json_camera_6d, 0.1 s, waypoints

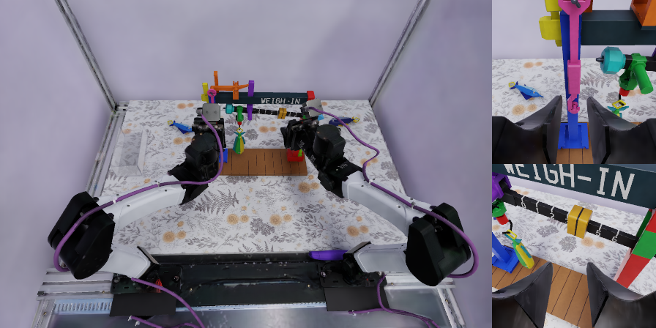R 131 -113 863, -39 -70 60, 92 -28 26, 37. L -100 -120 834, -1 -83 56, 100 1 3, 27. Camera 899, 2 -57 -82
{"right": {"position": [0.131, -0.113, 0.863], "rotation": [0.017, -0.652, -0.758, 0.922, -0.283, 0.264], "gripper": 0.037}, "left": {"position": [-0.100, -0.120, 0.834], "rotation": [0.030, -0.556, -0.830, 1.000, 0.009, 0.030], "gripper": 0.027}}

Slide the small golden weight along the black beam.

{"right": {"position": [0.128, -0.127, 0.872], "rotation": [-0.017, -0.641, -0.767, 0.924, -0.303, 0.233], "gripper": 0.036}, "left": {"position": [-0.100, -0.120, 0.834], "rotation": [0.031, -0.552, -0.833, 0.999, 0.009, 0.031], "gripper": 0.027}}
